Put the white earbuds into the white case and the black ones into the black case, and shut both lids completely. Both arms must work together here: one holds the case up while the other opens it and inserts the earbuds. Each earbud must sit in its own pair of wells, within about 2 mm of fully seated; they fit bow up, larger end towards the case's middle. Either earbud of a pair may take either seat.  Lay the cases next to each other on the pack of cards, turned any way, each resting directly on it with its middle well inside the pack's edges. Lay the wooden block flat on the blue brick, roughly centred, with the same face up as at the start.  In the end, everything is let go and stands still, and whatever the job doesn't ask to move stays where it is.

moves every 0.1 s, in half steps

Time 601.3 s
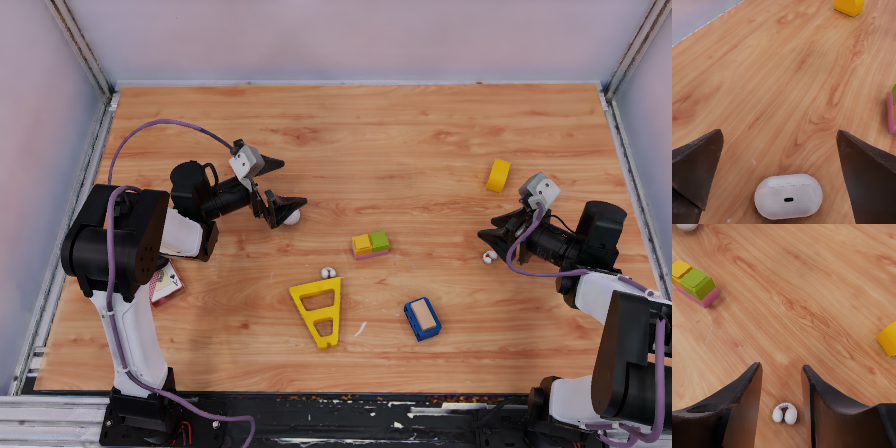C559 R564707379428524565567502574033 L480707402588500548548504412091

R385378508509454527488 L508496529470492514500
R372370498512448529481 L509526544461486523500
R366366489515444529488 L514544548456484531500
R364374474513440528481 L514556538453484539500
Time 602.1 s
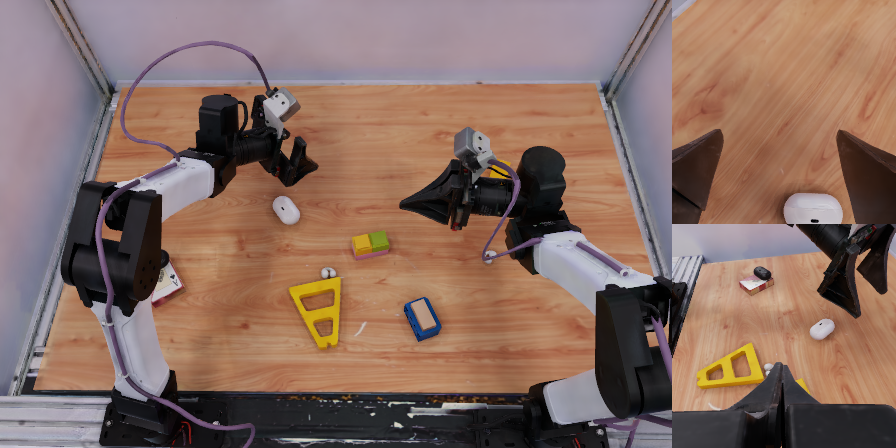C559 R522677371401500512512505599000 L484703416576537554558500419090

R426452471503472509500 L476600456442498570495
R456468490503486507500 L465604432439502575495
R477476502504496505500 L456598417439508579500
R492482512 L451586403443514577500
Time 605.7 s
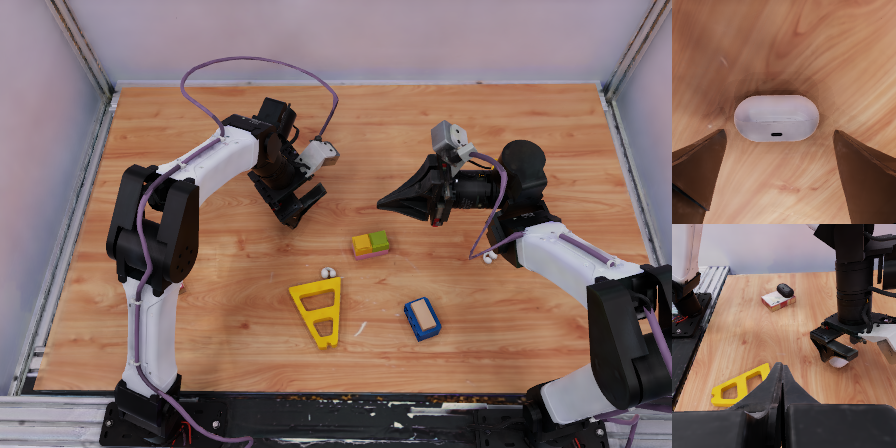C559 R514672368400497503503505600000 L474726396531593518553499415085

L505522508
L505524508
L503520509
L505514510
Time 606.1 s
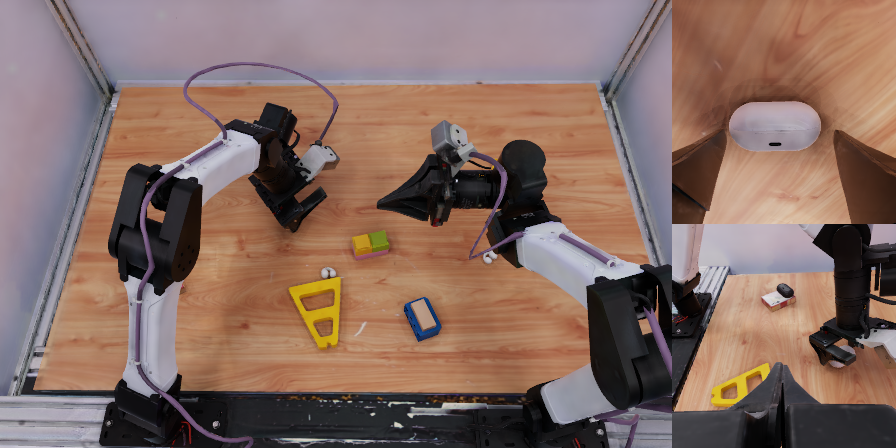C559 R514672368400497503503505600000 L474729396531593518553498415085

L505508510
L505504510
L505504508
L503504507
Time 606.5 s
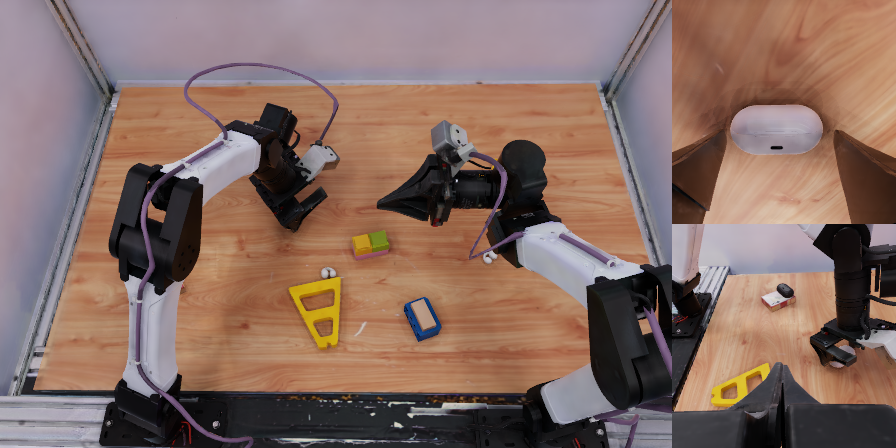C559 R514672368400497503503505600000 L474729396531593518553499415085

L503504507
L503504507
L502502504
hold
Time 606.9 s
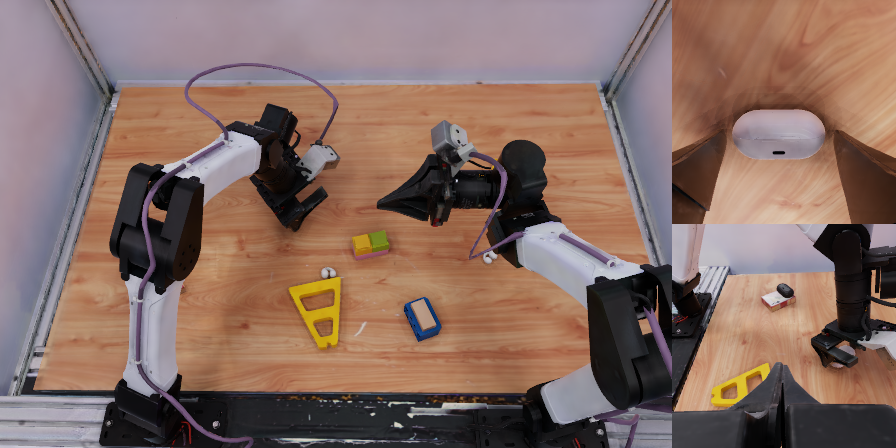C559 R514672368400497503503505600000 L474730397531593519554499416085

hold
hold
hold
hold
L500498500500502500460
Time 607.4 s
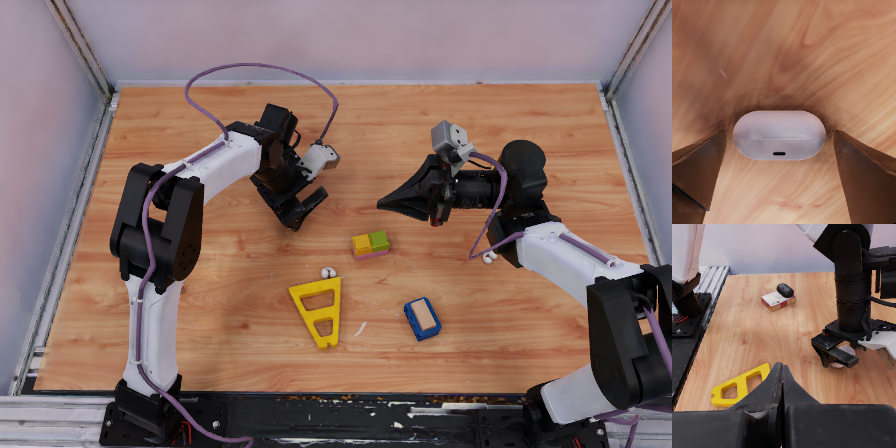C559 R514672368400497503503505600000 L475730397531593520554499416080

L500498500500500500460
L500498500500500500460
L500498500500500500460
L500498500500500500460
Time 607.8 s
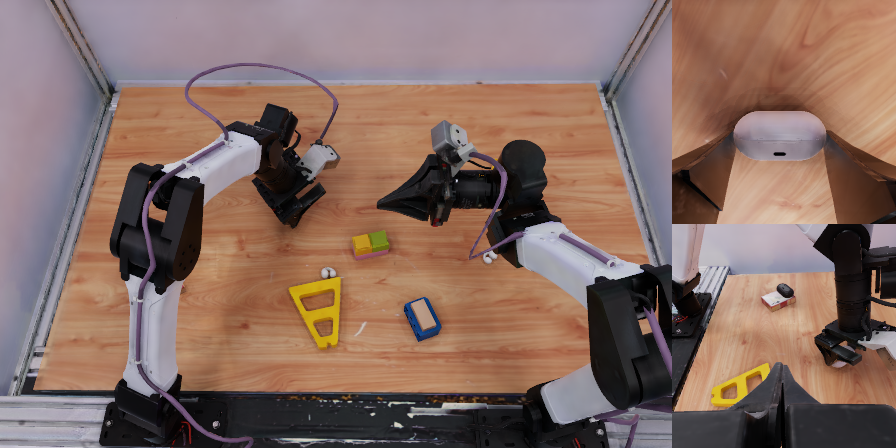C559 R514672368400497503503504600000 L475730397531593520554499416068

L500498500500500500460
L500464500
L500428500
L508404505504498493490
L519386515509496487490
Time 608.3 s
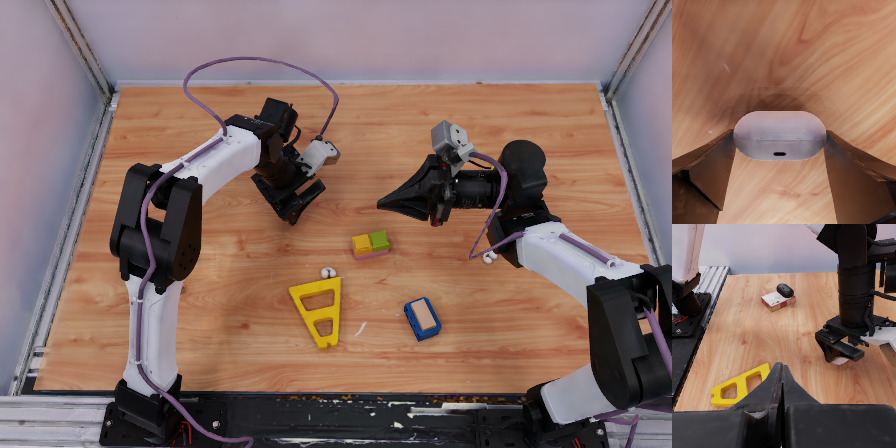C559 R514672368400497503503504600000 L475726397531593519554499416068

L546390528520492465490
L573394538528488446490
L596392546535488425490
L612394552541490412490
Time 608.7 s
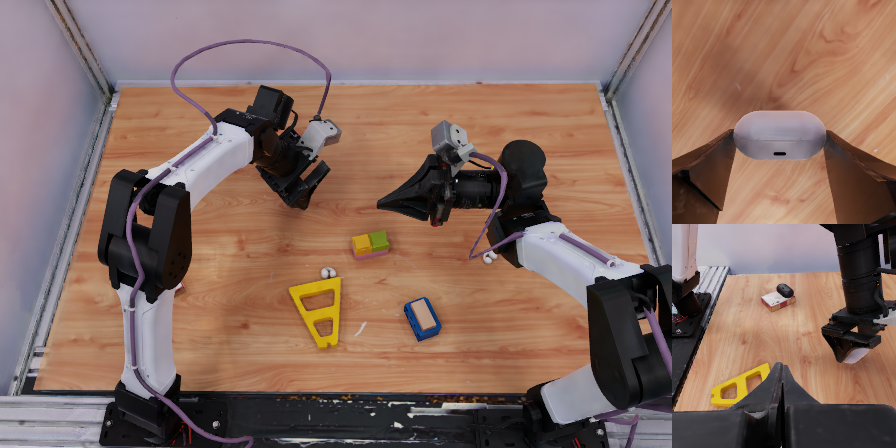C559 R514672368400497503503504600000 L482717400546584529559495419068

L614386545539496406490
L612372540543502404490
L603354524546510404490
L595338507548518405490
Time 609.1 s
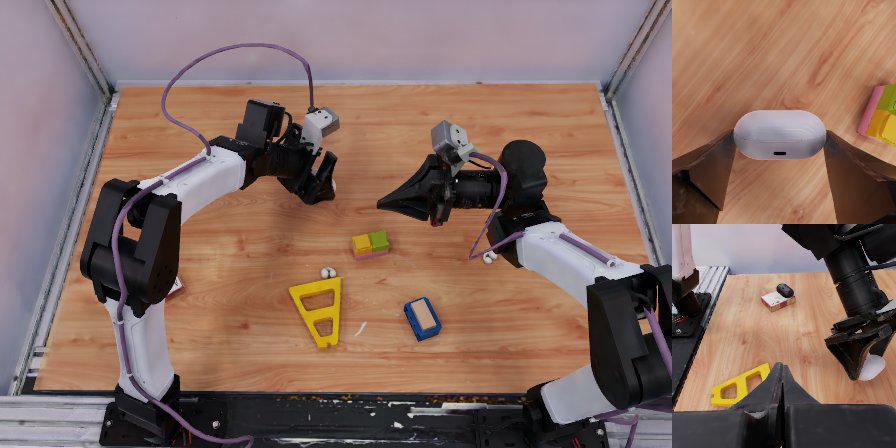C559 R514672368400497503503504600000 L495711402571558539558482420068

L582326484547526409490
L571318468550532413490
L554322440550540420490
L540326416551544426490
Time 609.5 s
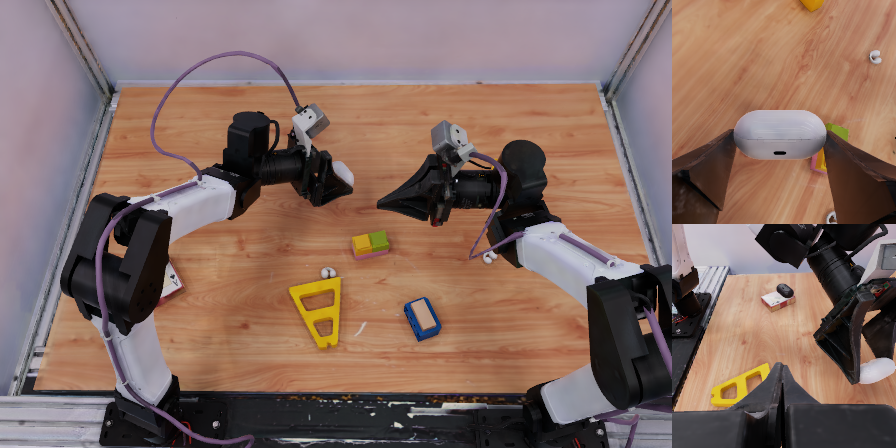C559 R514672368400497503503504600000 L503697395590524536542475413068

L525338392553550434490
L513346374553554441490
L504364366553554451490
L497380365551550459490
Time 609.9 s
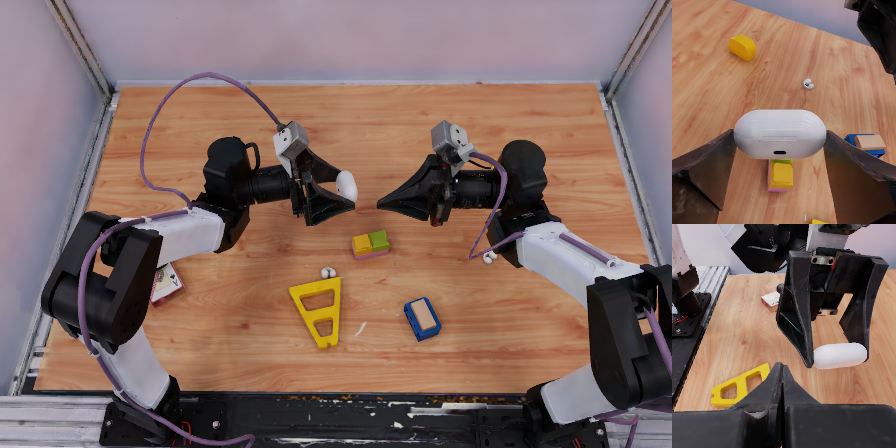C559 R514672368400497503503504600000 L505684379598496518517481403068

L499402385547542468490
L502418401540534476490
L505436434531524485490
L500452460524514489490
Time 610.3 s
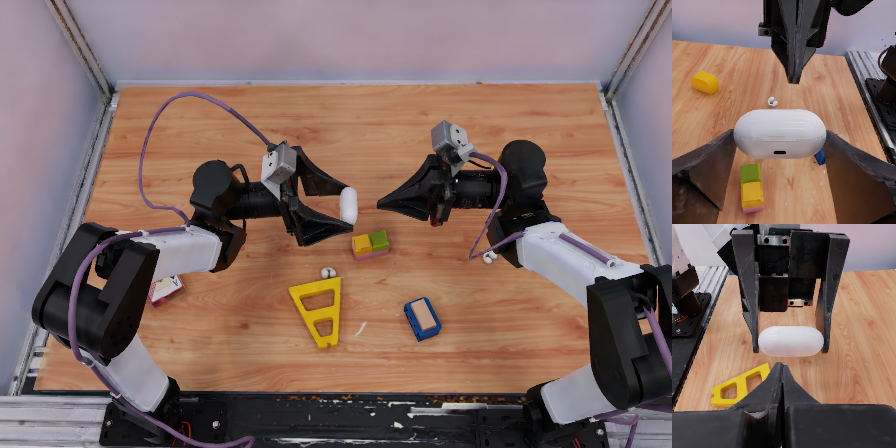C559 R514672368400497503503504600000 L506677366599485501500493400068

L496462481517506492490
L495470490513504494490
L495474492510502495490
L497476493509502497490
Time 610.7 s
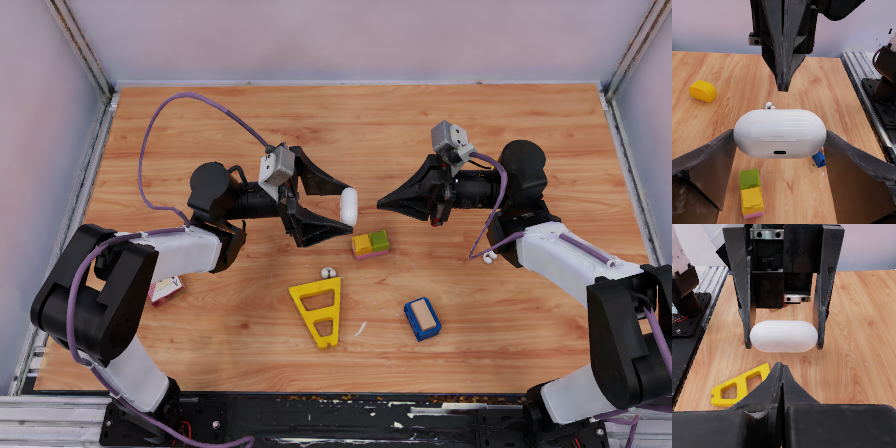C559 R514672368400497503503504600000 L506675365599484498498496400068

L496478495508500495490
L497484498507500497490
L497492501
hold
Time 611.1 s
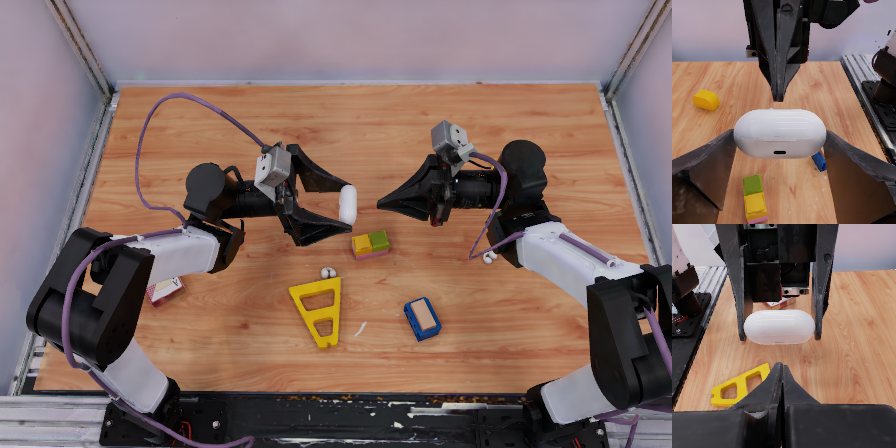C559 R514672368400497503503504600000 L505672364598482497497500400068

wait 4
R485494497
R471488498503500499500
R457484496504502498500
R455478504504506498500
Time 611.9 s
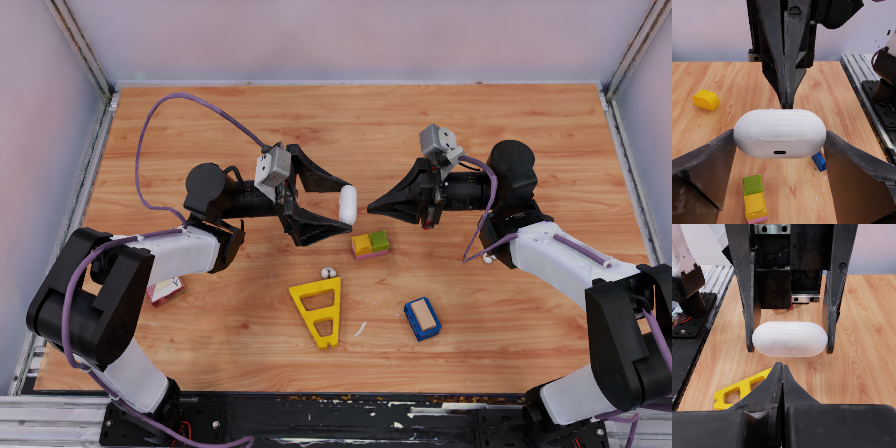C559 R510671366400498499499503600000 L505672364598482497497500400068

R465480510502508497500
R474484514501510498500
R481486514498510499500
R478486512500508500500
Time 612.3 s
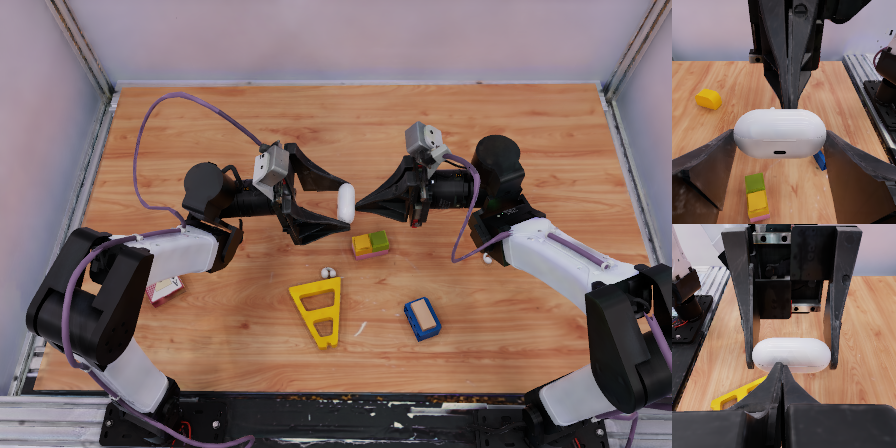C559 R506670366400499501501503600000 L504673365598482498498500400068

R482478510500506500500 L504502498
R486470507 L505502496
R485466505 L508502495
R483464504 L507502493
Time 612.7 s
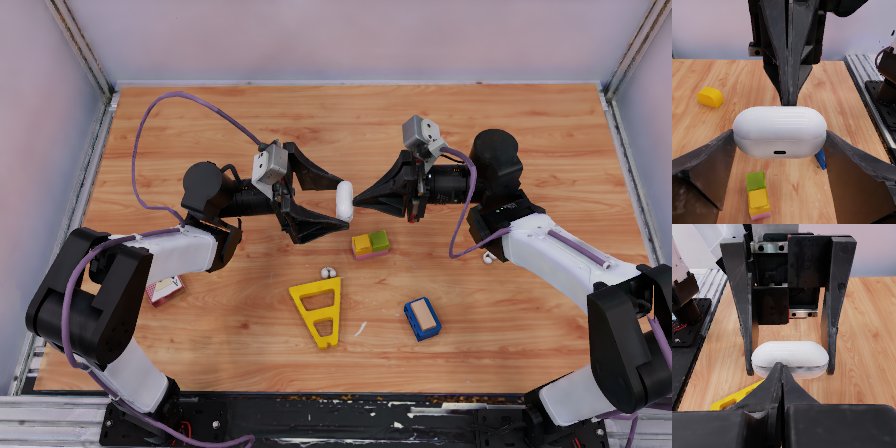C559 R505668367400499502501503600000 L504673365598482499499499400068

R480464501 L507500493
R481468500 L505500496
R498468503500506500500 L496500507
R514466507500508500500 L491500511
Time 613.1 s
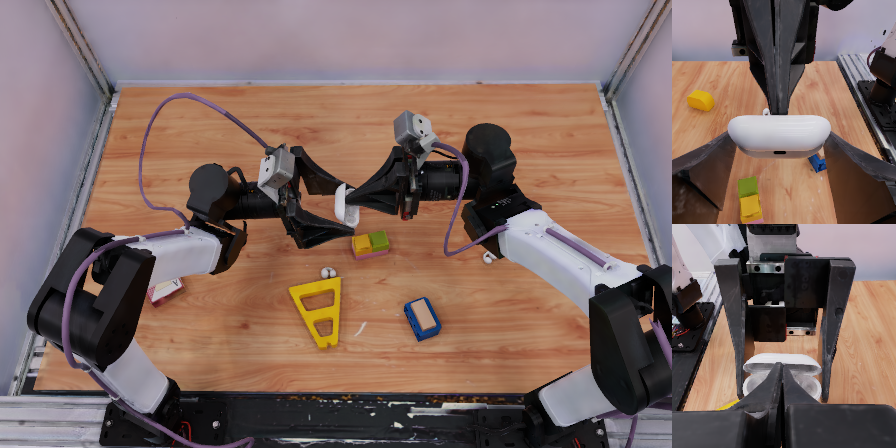C559 R502666367400500500500504600000 L506673363598482496496499400068

R514466504503508502500 L492500512
R513468506503506502500 L493500510
R509476504503506502500 L495500508
R507482507 L496500507
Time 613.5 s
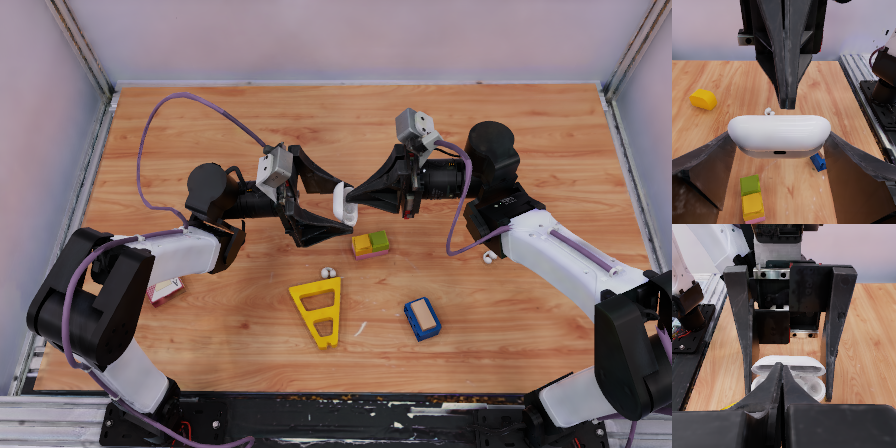C559 R503664366400499501501503600000 L506673364598482497497499400068

R507484507
R507484507
R507484507
R506484506
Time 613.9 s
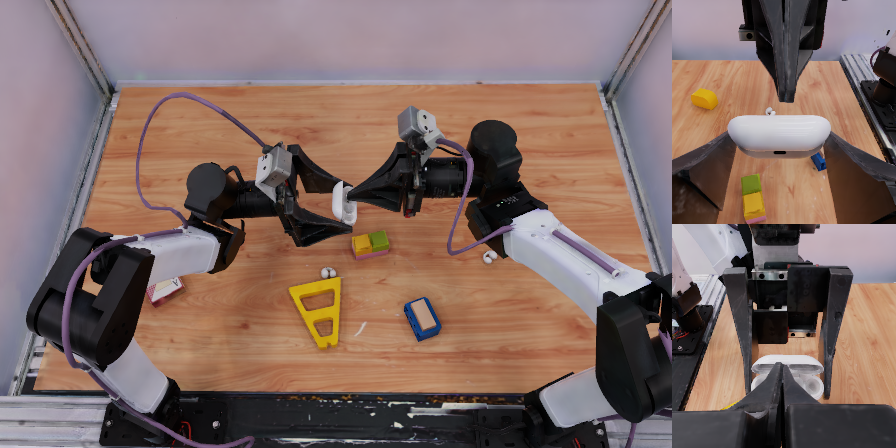C559 R503662367400499502502502600000 L505673364598482497497499400068

R503490502
hold
hold
R500504500
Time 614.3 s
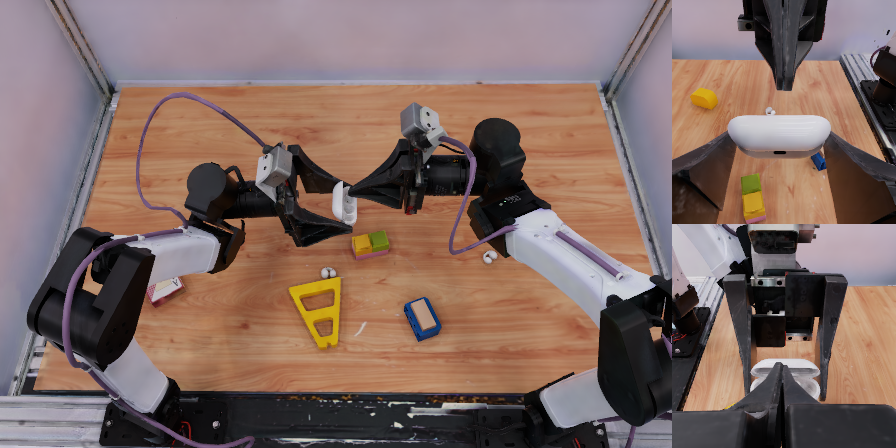C559 R504661367400499503503501600000 L505673364598482497497499400068

R500504500
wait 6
R524504499 L481498519500492500490
R549506498 L462498540500486500490
R552506512487502498500 L435498563500474500490
R541508515474502495500 L418498575500468500490
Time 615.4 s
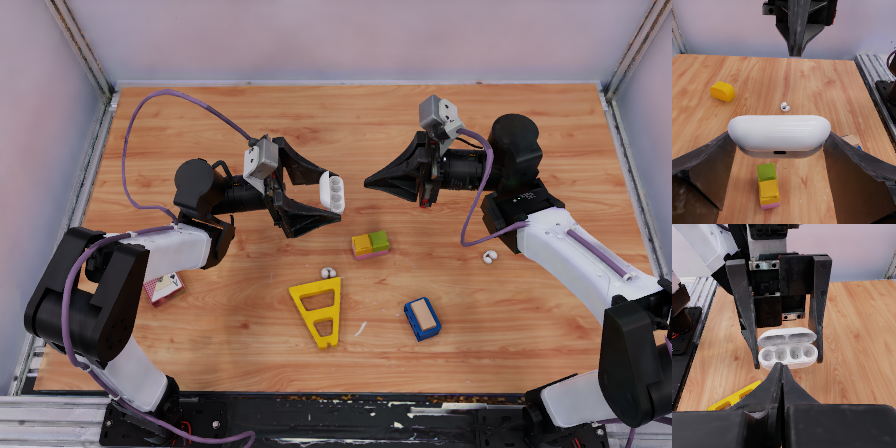C559 R510661371400499509509503600000 L499673371598482506506499400068

R497522534447508489514 L406498575500466500490
R466528559424516484510 L400498573500466500490
R436554580405528474518 L395498570500464500490
R421590585387538465508 L394498564500466500490
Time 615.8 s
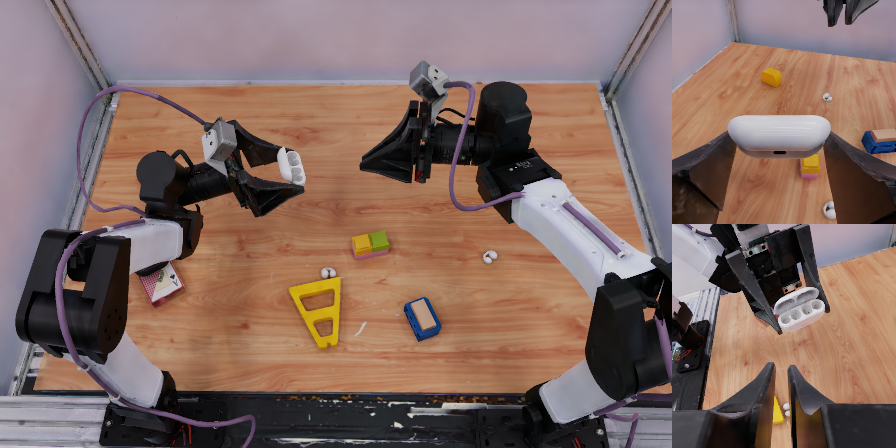C559 R507661380401508516517529594016 L482673384595482526526499403068

R415628564381544451515 L391498558500466500490
R421646549382548442510 L387498553500466500490
R434662521390552431515 L392498544500468500490
R445670500398552422509 L399498537500470500490
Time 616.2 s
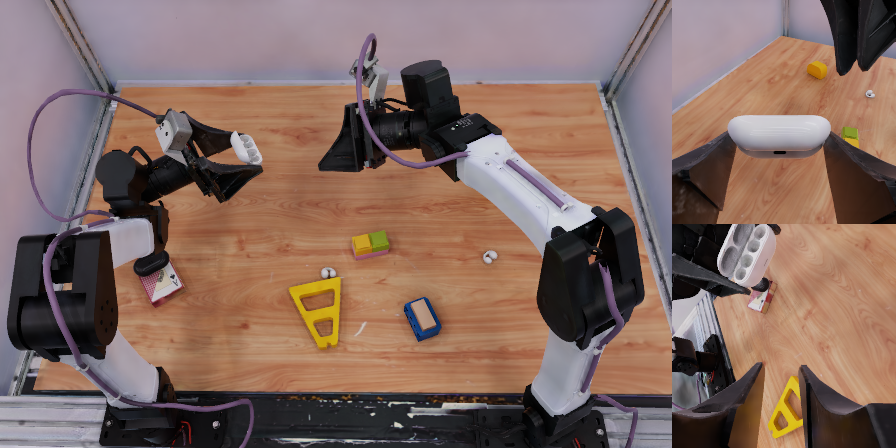C559 R494677387412541523546562563033 L464673393588482544545499411068

R466678468408552411515 L415498528500474500490
R482680447416550402510 L424498522500478500490
R507680423428546391511 L454498513500486500490
R527676408439542381505 L477498506500494500490
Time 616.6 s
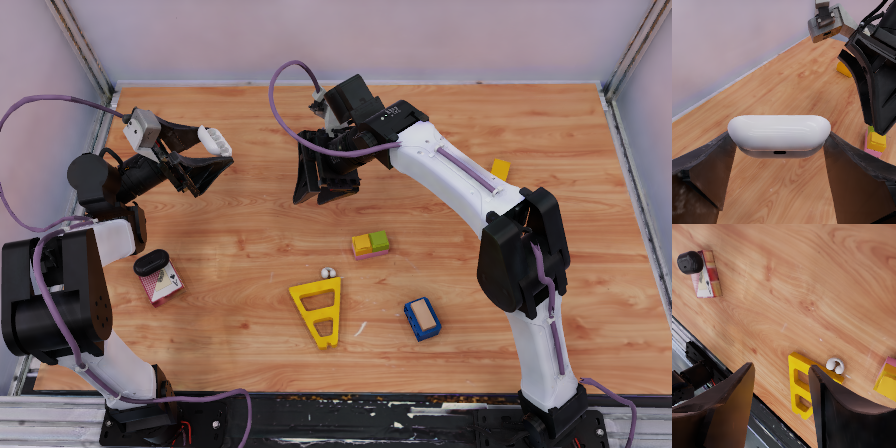C559 R488699381443580516581552528048 L452673396582482554555499416068

R550664401454534384500
R566648402466528387500
R570622422477520411500 L506498499
R561596447486514434500 L506498499
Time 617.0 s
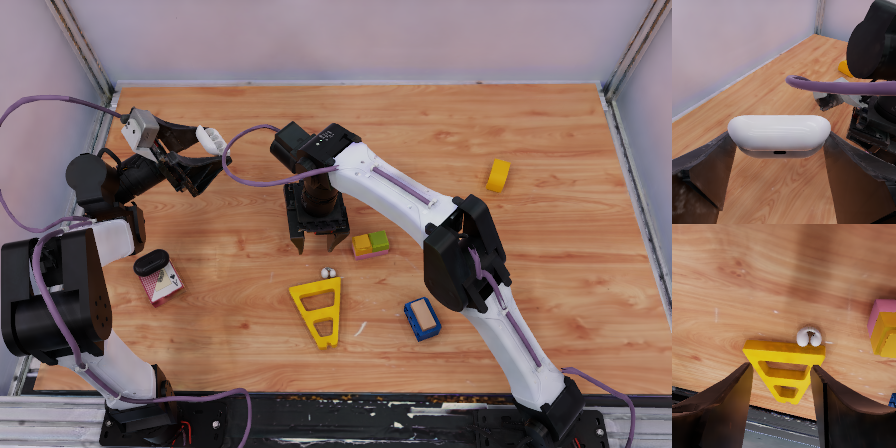C559 R492717368487599506598512514049 L452673396582482555555499417068

R546562470494510458500 L504498501
R530536484498506475500
R523528486495502482500
R519528486494500487500
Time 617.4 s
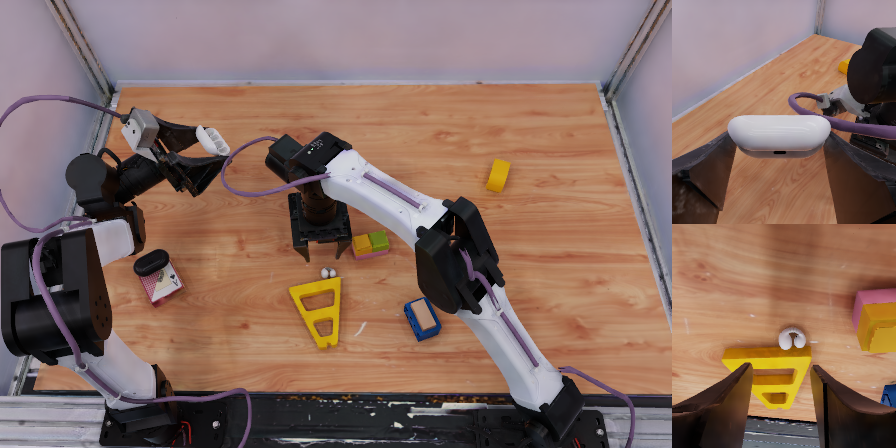C559 R495720367496600507599503510049 L452673396582482555555499417068

R516526487493500488500
R514526485493500488500
R514526485493500488500
R513524487494500491500
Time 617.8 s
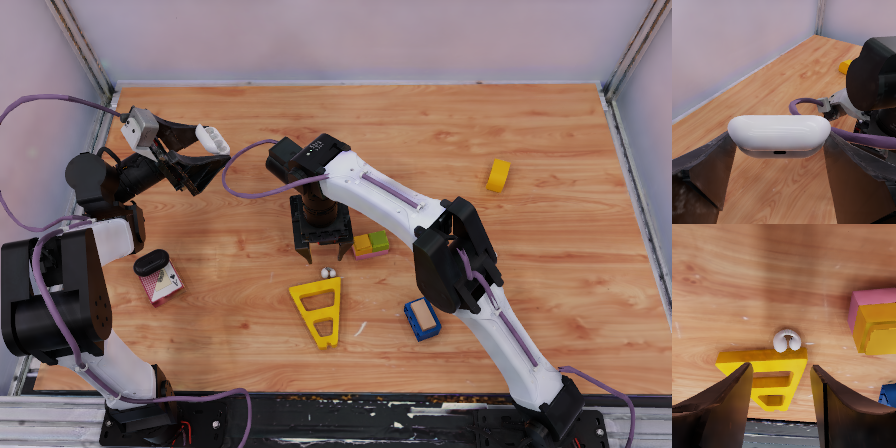C559 R496722367499600506600500510049 L452673397582482554555500417068

R509516489494500494500
R503504492
R497496498
R494494501
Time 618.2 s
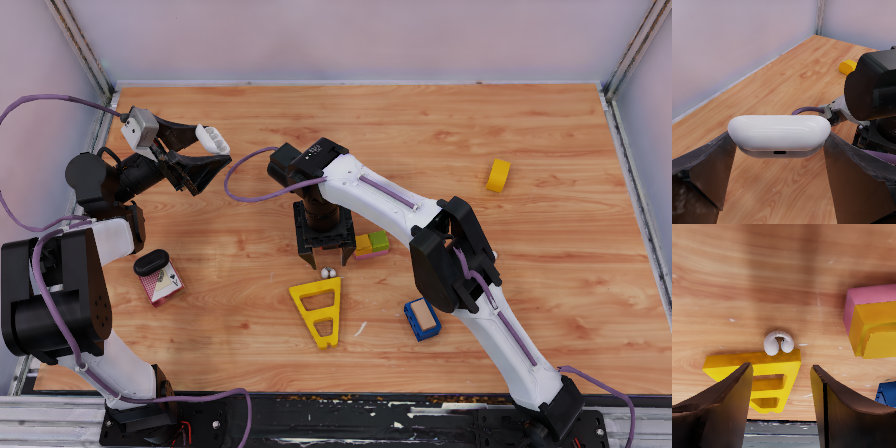C559 R498724365502600504600498510049 L452673397582482554555500417068

R493494503
R493494503
R493494503
R493494503
R493494503
R493494503
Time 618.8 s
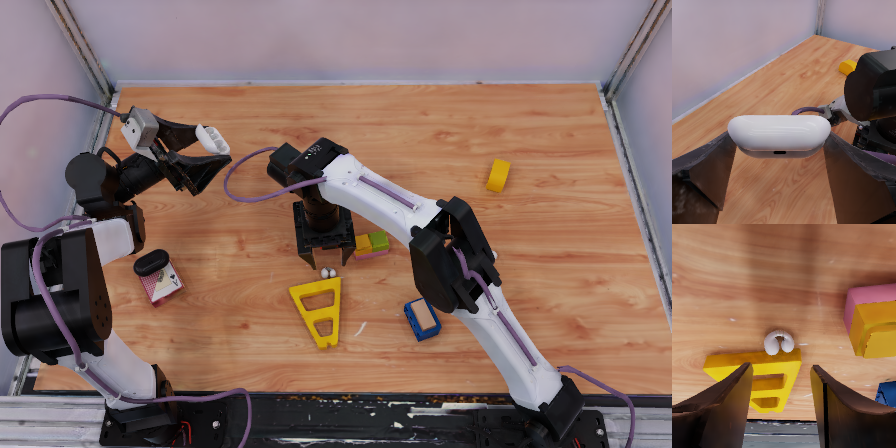C559 R498723365502600504600498510049 L452673397582482554555500417068

R496496502
hold
hold
hold
R501514496500498500494
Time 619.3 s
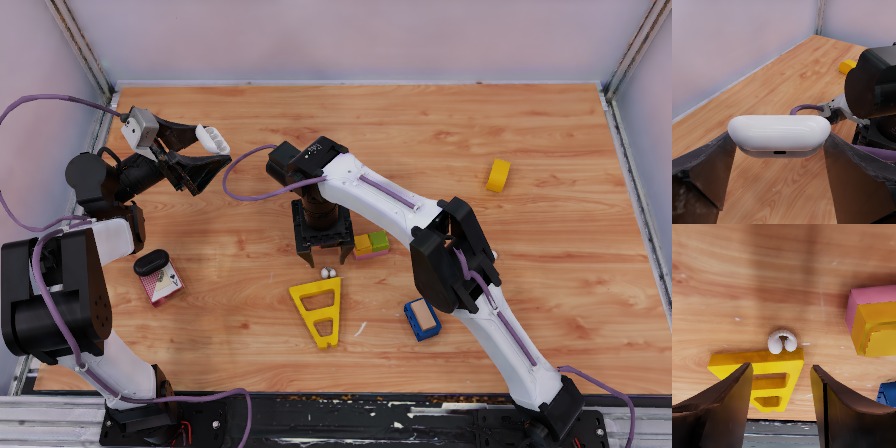C559 R497723366501600504600499510049 L452673397582482554555500417068

R502526494500498500494
R502526494498498499495
R501524496
R496516502
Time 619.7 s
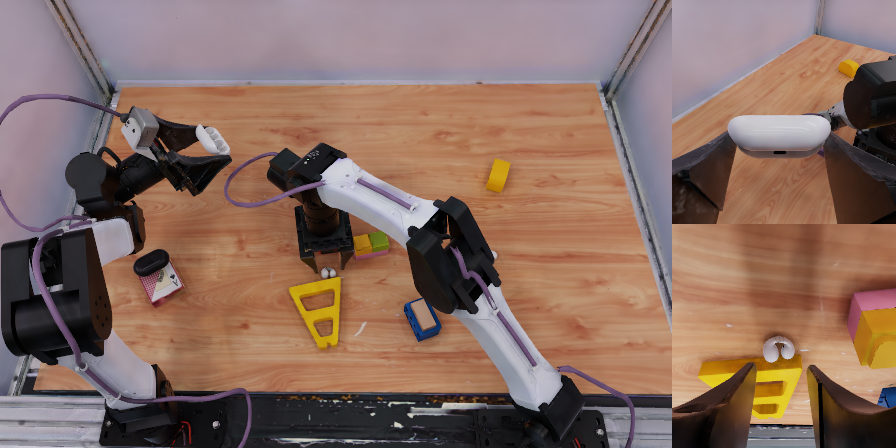C559 R498726365502600503599497510044 L452673397582482554555499417068

R497522501
R498516499
R500516500
R500518500
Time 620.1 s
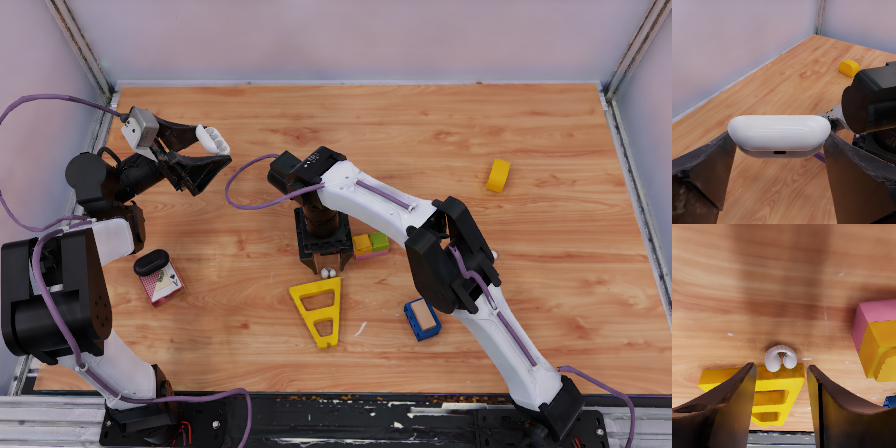C559 R497728365502600504599498510044 L452673397582482554555499417068

R502524497
R502524497
R501518498
R500510500
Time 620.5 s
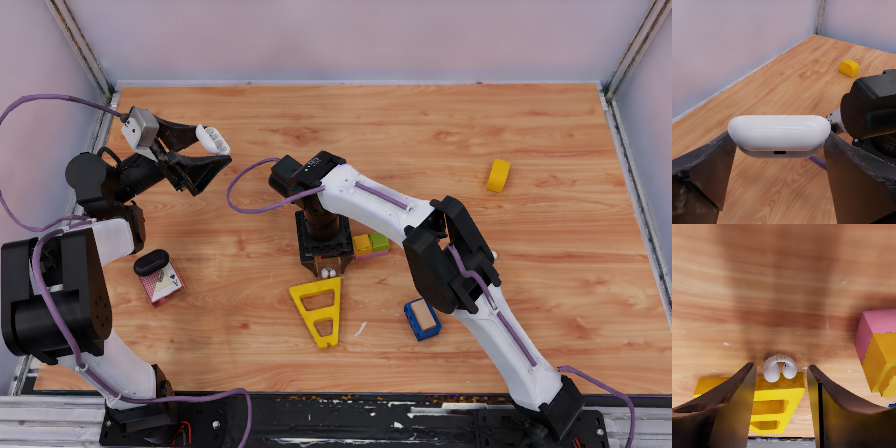C559 R498731365502600504599498510044 L452673397582482554555499417068

R501508498
R502508497
R502508497
R503508495
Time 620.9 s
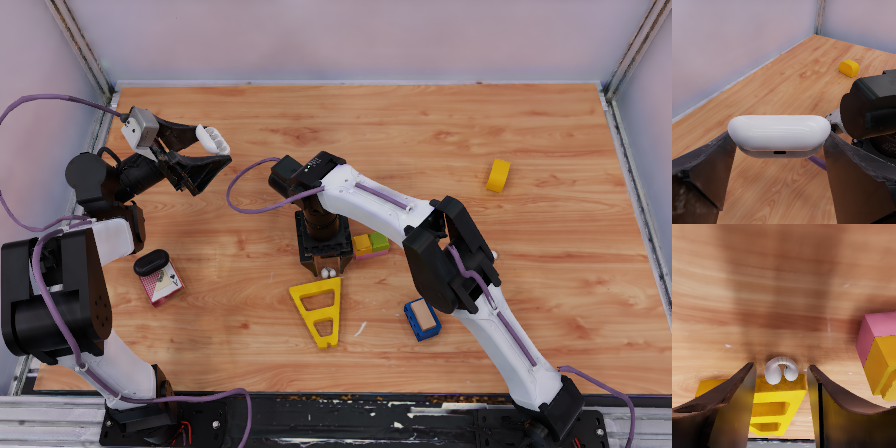C559 R497731365502600504599498510044 L452673397582482554555499417068

R502506497
R502504497
hold
hold
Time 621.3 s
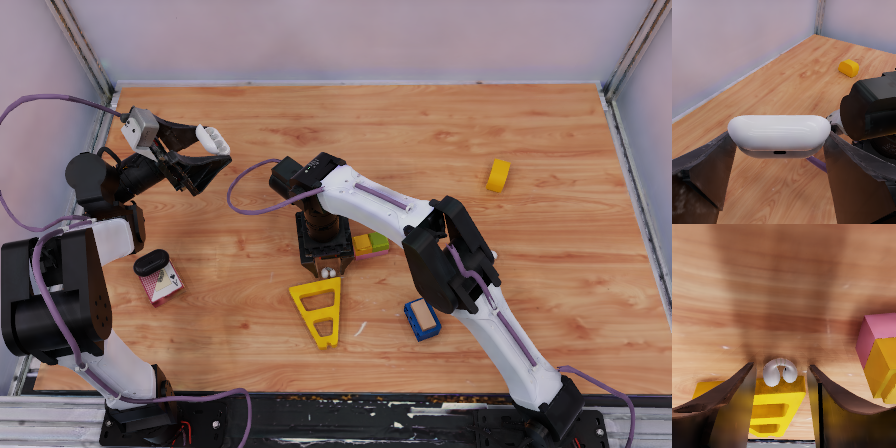C559 R498731365502600504599498510043 L452673397582482554555499417068

R501500498500500500460
R501500498500500500460
R504500501501500498469
R506500499501500498476
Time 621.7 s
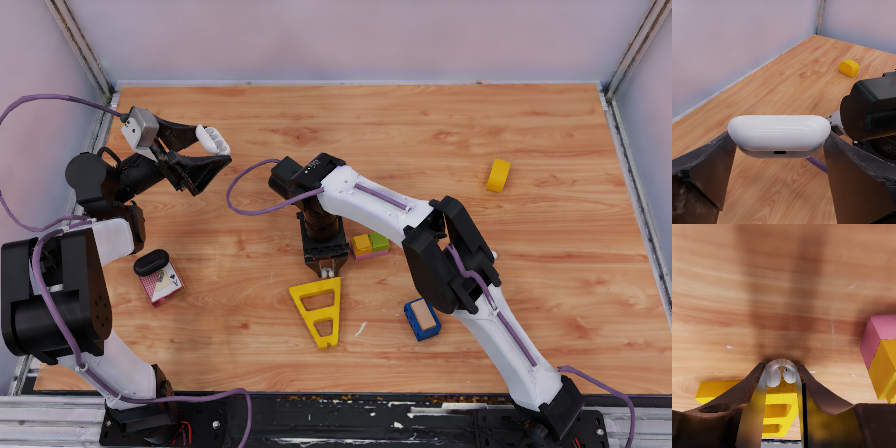C559 R497732365501600504599499510025 L452673397582482554555499417068

R506500499501500498476
R506500499501500498476
hold
hold
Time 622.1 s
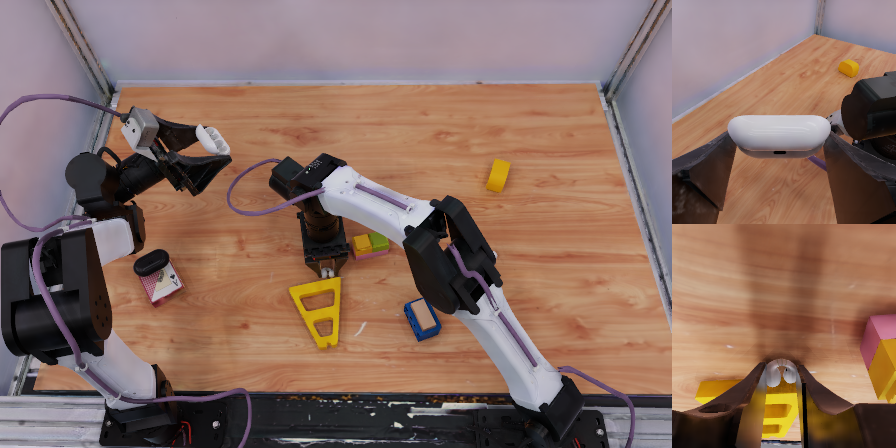C559 R497732365500600504599499510025 L452673397582482554555499417068

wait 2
R502464501
R503430502
R500402507499500504490
R487382516502498516490
R483374534508490543490
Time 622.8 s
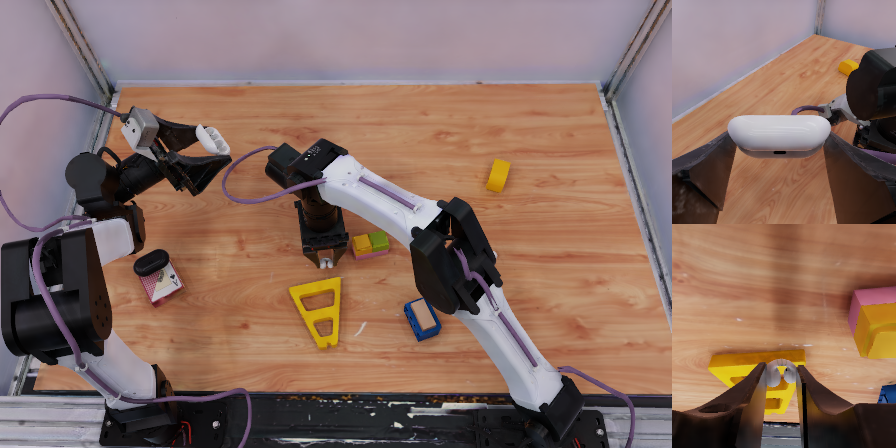C559 R496722366500600506599500511025 L452673397582482554555499417068

R481372545508482568490
R483348563522470595490
R478316586538460618490
R476298585561448626490 L527500491500506500490
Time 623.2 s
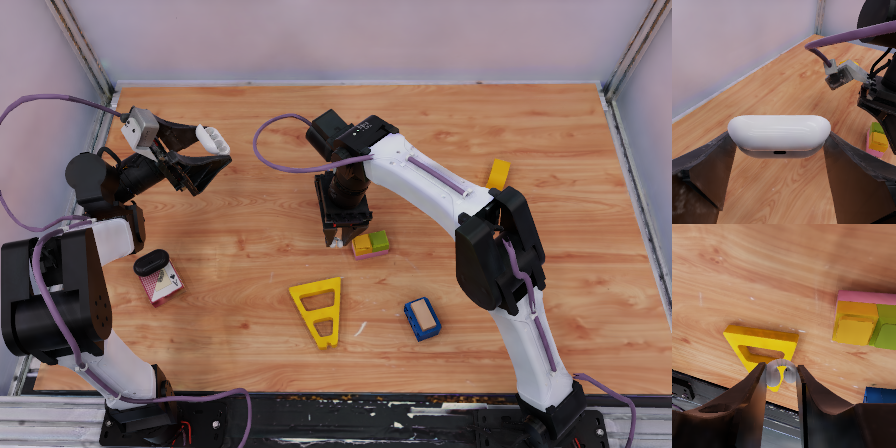C559 R501710372469595507594530518025 L452673397582482554555499417068

R475292575577438627490 L554500483500514500490
R487298549594430616490 L590500468500524500490
R501296532607426610490 L610500459500530500490
R517300506620424597490 L617500449500534500490
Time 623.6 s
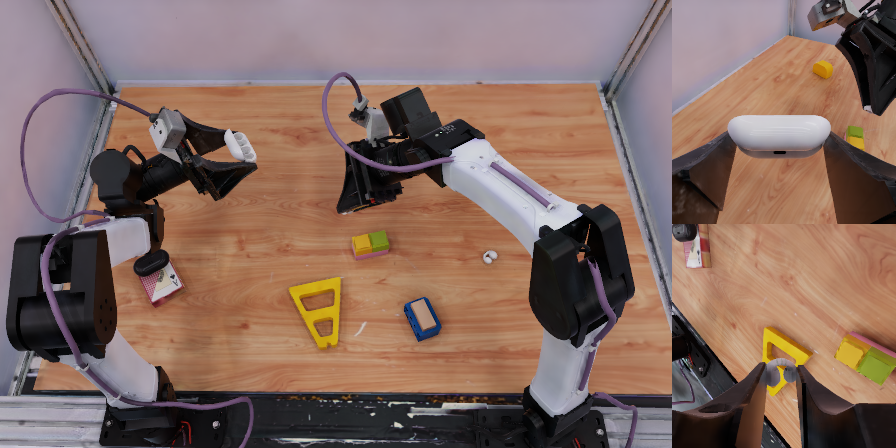C559 R505693378427565521565558549025 L466673392589483542543499410068

R531298485633424589490 L616500442501534498490
R534314462636428574490 L614500436501534498490
R533332445635432564490 L611500432501534498490
R516362446619442549490 L607500424501534498490
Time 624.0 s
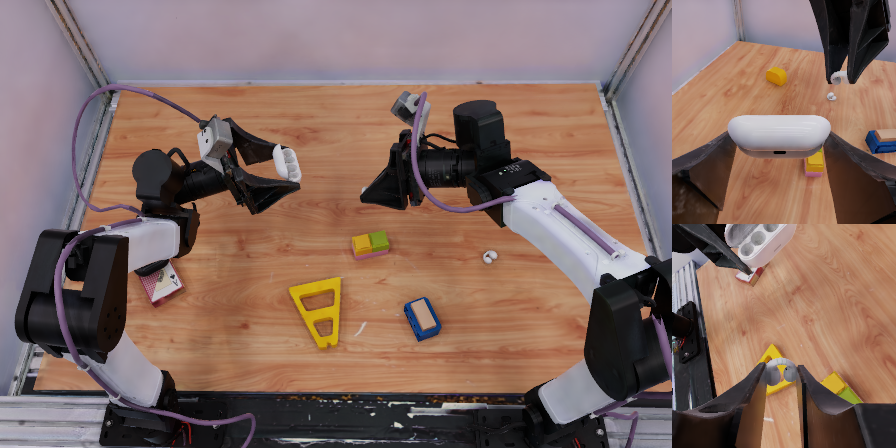C559 R511677375407527523533539586025 L485673382596483523523499403068

R505388448602452538490 L603500419501534498490
R481414466576464526490 L589500422501532498490
R468434479555474519490 L579500427501528498490
R463444490539482513490 L562500438501522498490
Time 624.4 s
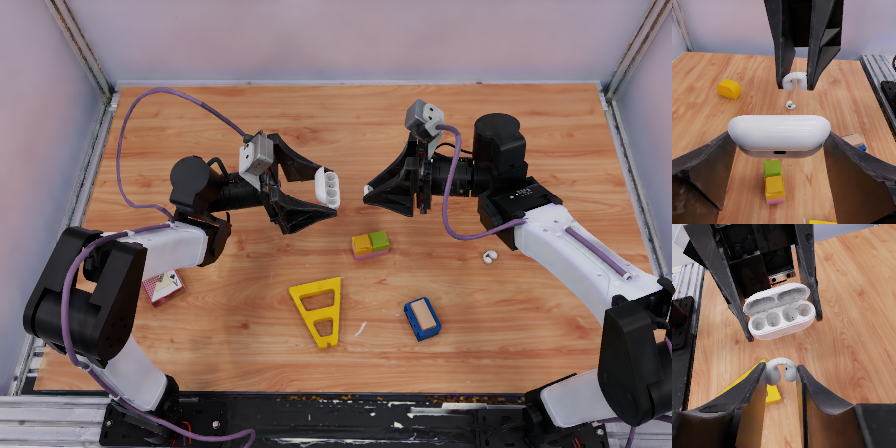C559 R510670372402512517519516597026 L500673370598482505504499400068

R462456492530484510490 L552500446501520498490
R473466497522488507490 L529500466501512498490
R485472505517492506490 L513500484
R492472509516494505490
